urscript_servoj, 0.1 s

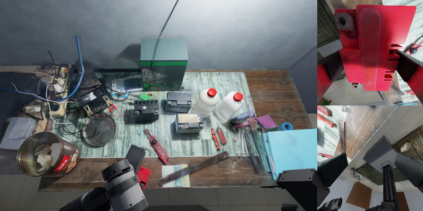R joints 155 -67 59 99 81 -123 -70, 348 -314 165, -3 33 -94, -73 -65 -21, 86. L joints -138 -105 139 -82 -31 121 -130, 421 161 102, 0 1 -100, 93 -37 0, 71. Camera 403 74 773, 41 -1 -91, -1 -100 1
servoj([2.7112, -1.1752, 1.0269, 1.7294, 1.4144, -2.1421, -1.2262]) # right
rq_move(0) # right
servoj([-2.4064, -1.8268, 2.4325, -1.4253, -0.5486, 2.1128, -2.2776]) # left
rq_move(46) # left

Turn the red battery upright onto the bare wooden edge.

servoj([2.6916, -1.1815, 1.0447, 1.7336, 1.3940, -2.1010, -1.1166]) # right
servoj([-2.3864, -1.8079, 2.4525, -1.4248, -0.5489, 2.0829, -2.4087]) # left
rq_move(168) # left
